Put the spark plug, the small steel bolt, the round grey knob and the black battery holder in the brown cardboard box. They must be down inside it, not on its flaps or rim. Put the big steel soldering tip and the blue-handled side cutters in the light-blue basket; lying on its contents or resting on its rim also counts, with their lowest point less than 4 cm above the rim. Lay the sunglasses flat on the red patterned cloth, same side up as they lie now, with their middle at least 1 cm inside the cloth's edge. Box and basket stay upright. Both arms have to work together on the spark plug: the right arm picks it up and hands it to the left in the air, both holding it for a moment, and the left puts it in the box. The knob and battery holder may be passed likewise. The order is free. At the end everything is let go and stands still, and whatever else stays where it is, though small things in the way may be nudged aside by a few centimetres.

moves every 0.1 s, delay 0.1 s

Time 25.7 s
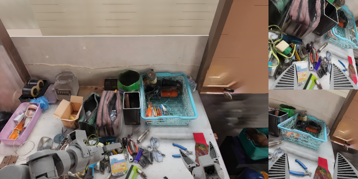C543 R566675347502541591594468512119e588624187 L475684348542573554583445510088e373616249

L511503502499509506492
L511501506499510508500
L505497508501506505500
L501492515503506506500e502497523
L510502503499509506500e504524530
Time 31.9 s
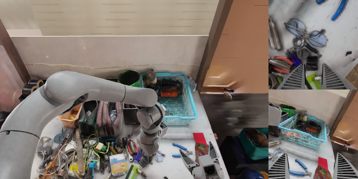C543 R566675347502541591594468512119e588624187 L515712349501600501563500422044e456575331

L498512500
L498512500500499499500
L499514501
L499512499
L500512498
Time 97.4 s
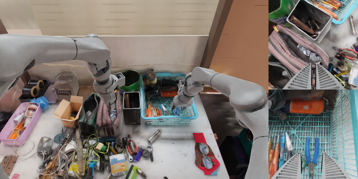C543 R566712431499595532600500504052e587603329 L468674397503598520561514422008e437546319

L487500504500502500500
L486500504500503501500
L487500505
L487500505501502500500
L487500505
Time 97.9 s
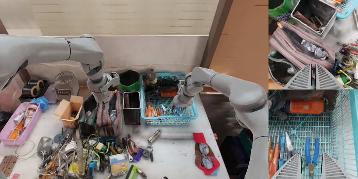C543 R566712431499595532600500504052e587603329 L461674399502598520558515420008e433546319

L487500504500502500500
L487500505
L487500505501502500500
L486499506
L487499504501502500500
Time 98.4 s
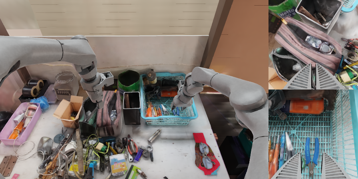C543 R566712431499595532600500504052e588603329 L454674401502598520556516418008e430546318

R500494498 L487500504500503500500
R500489497 L487500504
R500484497 L487500505501502500500
R500483497 L486499507
R499483497 L487500504500502500500
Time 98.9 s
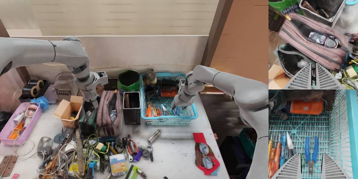C543 R567708429499595532600499504052e590600328 L447674402503598521552516416008e427546317

R499483497e508496496 L489499504
R498483496e507497496 L491498505501502500500
R501487494 L491499505
R500486495 L491500503
R498482497 L491500503500501500500
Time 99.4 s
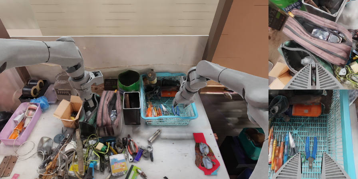C543 R567701428500595532600499504052e593597327 L442674403503598521550517415008e424546317

R498482496 L491500504500502500500
R497482496 L490499505
R497483497 L491499504501501500500
R497484496 L490499504e491503499
R496484494 L489500504501502501500
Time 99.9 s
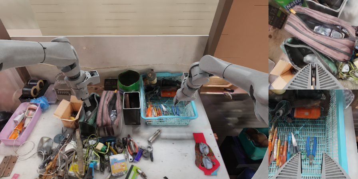C543 R567694426500595532600499504052e596593325 L438674405503598522548518414008e422546316

R496483493500499500500 L488502502
R496483494 L488502502500502500500
R496483494e505497497 L488501504
R496484494500499500500e504498497 L488499505500502500500
R495491489498498500500 L487499505
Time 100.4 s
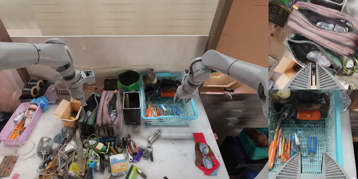C543 R566687423500595532600498505052e599590323 L432674406503598521545518413008e419547316

R492493487498497500500 L486499505501502500500
R490491488499497500500 L485500505
R491491488499497500500 L485499505500502500500
R492492489499497500500 L486499505500502501500
R492495488499497500500 L486500505501502501500
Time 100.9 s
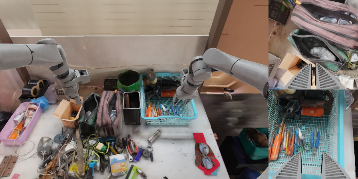C543 R563684417499595530600498510052e601589322 L425674408503598522542519411008e417548315

R491497486499497500500 L486501505501502500500
R491498486498496500500 L485500505500502500500
R491498487498496500500 L485500505500502500500
R491499487499497500500 L485501504500502500500
R491499486499497500500 L485503504500502500500
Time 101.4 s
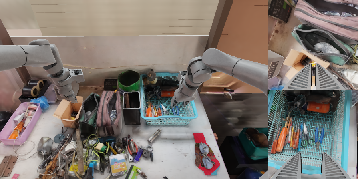C543 R559684411498596528599498516052e602587320 L418674410503597522539519410008e415550315

R492499487499497500500 L486504505501502501500
R492499487498497499500 L486505504
R491499487498497499500 L486505504500502500500
R491498487499496499500 L486506504
R491499486499496500495 L488509503500502501500
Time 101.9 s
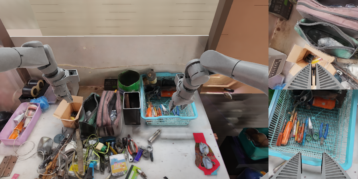C543 R555684405498597526598497521052e604587319 L412676412504597523536520409008e413552316

R492500487498497500496 L490513502e493510503
R493500487498497499500 L492514503e493511503
R492499486498496499500 L491516501
R491499486498496499500 L491515501500501500500
R492500486499496499500 L495514502
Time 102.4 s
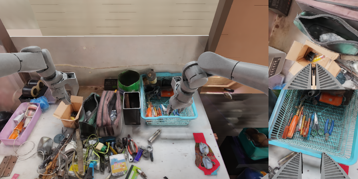C543 R552684399497597523596496527048e604586318 L408682413503597523534521408008e411557318

R491500486499496500500 L497515502
R492500487499497500500 L497516502
R493500488499497499500 L499516502
R492500487498497499500 L499515501
R491500488498497500500 L500515501
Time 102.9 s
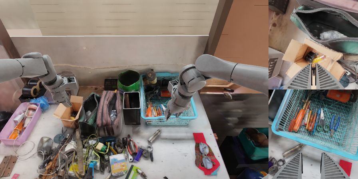C543 R548685392497598521595496532048e605585318 L407689413503597523534521408008e411561320

R491501487499496499500 L500515502
R491501485499496499500e499490499 L500516502
R492501486498497500500e499489499 L500516501
R489497491499497500500 L501516501
R490499489499496500495 L501515501
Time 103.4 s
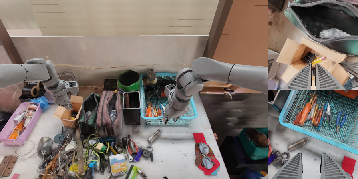C543 R544686386497598518593496538048e605583318 L407696414503597523534521408008e412565322

R491501487499496500495 L500516501
R492501487499496499500 L500516502
R492501488499496499500 L501516502
R492501488499497499500 L501515501
R491502488499497499500e497492501 L500515501
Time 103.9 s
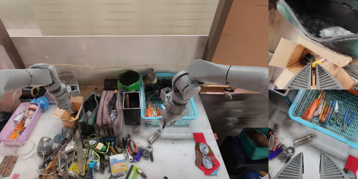C543 R540687379497599516590496544043e604582318 L407703415503597523534521408008e413570324

R491502488499497500500e496491502 L500515501
R489500489499496500500 L500515501
R491500489499496499500 L501515500
R491501488499497499500 L501515500
R492502487498497500500 L500513500
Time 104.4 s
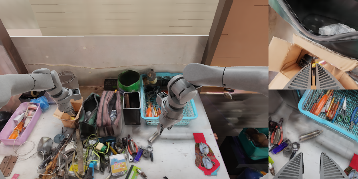C543 R536688373497599514587495549043e602579319 L407710415503597523534521408008e414575326

R492502487498497500500 L500511501
R491502486498496499500 L501510501
R491503485498496499500 L501510500
R492503486499496499500 L500509500
R491503486499497500496e496492502 L500505501
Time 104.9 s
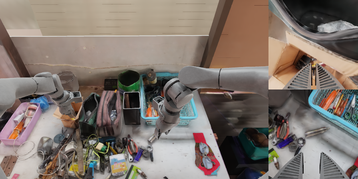C543 R533690367498599512584496554043e601579320 L407714415503597523534521408008e414578327

R491503487498497500500e494491502 L501502501
R490500489499496500500
R491501488499496499500
R491501488499497499500
R491501488499497499500 L500501500500500500512
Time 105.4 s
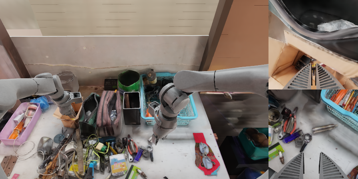C543 R529692361498600509581496559040e599577321 L407715415503597523534521408008e415579327

R491502487499496500500 L500500500500500500512
R491502487498496500500 L500500500500500500509
R490502487498496500500
R491502487499496499500
R491502485499497499500e492493504
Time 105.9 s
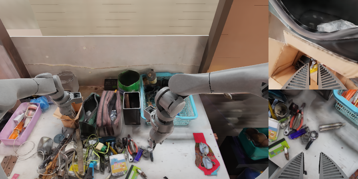C543 R526693355499600507577497564040e596576323 L408715415503597523534521408019e415579327

R490502487499497500500e491492504
R490501487498496500500
R491502488498496499500
R492502487499496499500
R491502486499496500495
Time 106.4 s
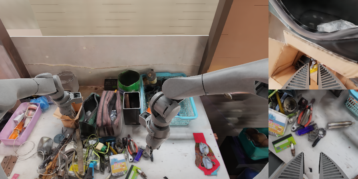C543 R522695349499600505573497568040e593574325 L408715415503597523534521408019e415579327

R491502487499497500495
R491502487498497499500
R490502486498496499500
R491502487499496499500
R492503487499497499500 L500495500
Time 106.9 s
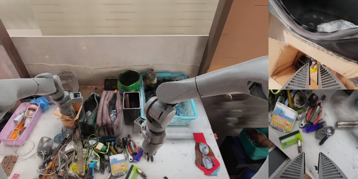C543 R518696343500600503569498572035e589574327 L408715415503597523534521408019e415578327

R491504487498497500500 L500491500
R491505487498497500500 L500489499
R491505486499496500500e489496505 L499489498
R491504487499496500500e488495504 L498489498
R494506493 L498487497
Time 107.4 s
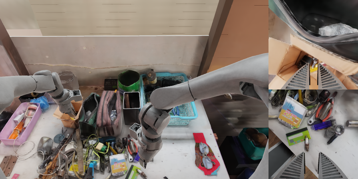C543 R514699336501600500565500576035e585575329 L408710416504597523534521408019e414575326

R496508496 L498486497
R497510495499499499500 L499485498
R498510495 L498485498e492491494
R498510496500498499500 L498484498e492492494
R498510496 L498485497
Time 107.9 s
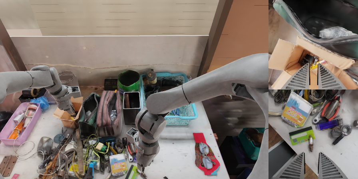C543 R512703334501600499564500577035e582576330 L408703415503597523534521408019e412571324

R499508496 L498489498
R500508498 L499488499
R501509499 L498487497
R501509500 L498485498
R500509501 L498485498
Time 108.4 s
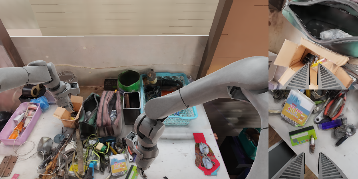C543 R512707333502600499563500578035e581579331 L408696415504597523534521408019e411567322

R500509501 L498485498
R500509500 L498485498
R500507500 L498487498
R500504500 L498487498
L498488498
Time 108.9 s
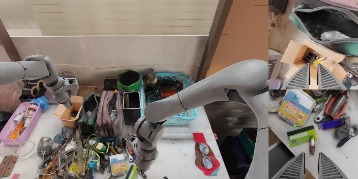C543 R512711333502600499563499578035e581581332 L408689414504597523534521408019e410562320

L498488498
L498489498
L498490498
L498491498
L498492498
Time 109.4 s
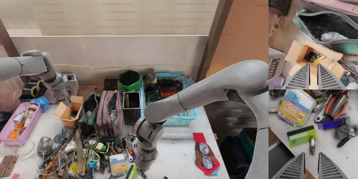C543 R512711333502600499563499578035e581581332 L408684414504597523534521408020e410560319

L498493498
L498494498
L498494498
L498496498
L498497497
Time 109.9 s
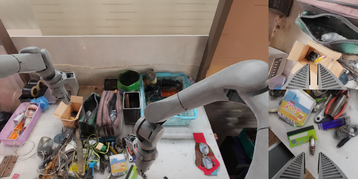C543 R512711333502600499563499578035e581581332 L408680414504597524534521408020e410558318

L498497497
L498495498
Re497496500 L498495498
Re497496500 L498495498
R498499501 L498496498
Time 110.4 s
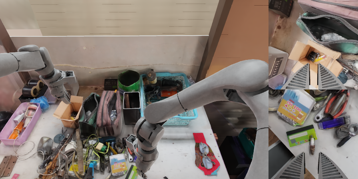C543 R512711333502600500563499578035e580581332 L408678414504597524534521408020e410557317

L498496498
L498495498
L498495498
L498496498
L499499498
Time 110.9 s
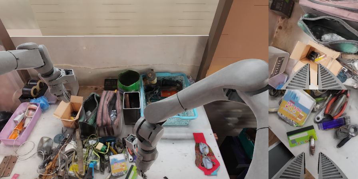C543 R512711333502600500563499578035e580581332 L408676414504597524534521408020e410556316

L499500498
L499501498
L499500498
L499500498
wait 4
R500508500499499500500
R499517501
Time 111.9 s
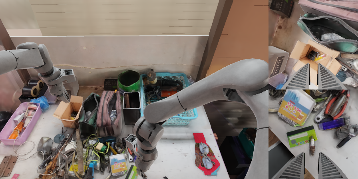C543 R511712334501600500563499578035e580582332 L408676413503597523534521408020e410555316

R500520499499498499500
R500519497
R500516497
R500515497
R499509498e502512500
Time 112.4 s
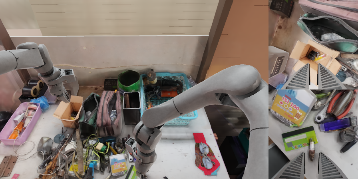C543 R511720334502600499562499579035e578586333 L408676413503597523534521408020e410555316

R499504498e503508500
R500501499499500500472
R501500500500500500472
R500500499500499500489
R499500499500499500492
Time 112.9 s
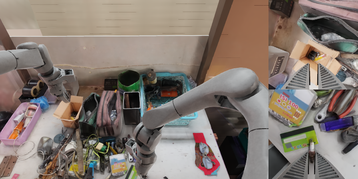C543 R511721334502600499562500579015e578589333 L408676413503597523534521408020e410555316

R499500499500500500492
R500500500500500500492
R500489500
R499478500
R498465501
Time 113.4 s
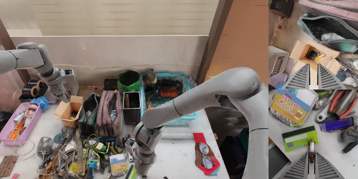C543 R511717333502600498562500579015e578586333 L407676413503597523534521408020e410555316

R496458502
R497464503
R498472503
R499485501
R500494501
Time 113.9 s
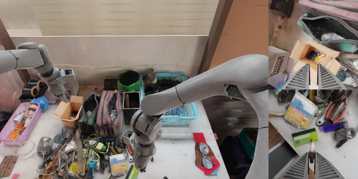C543 R509703334502600499562500579015e579577332 L407676413503597523534521408020e410555316

R501499499
R501499498
R501499498
hold
hold
hold
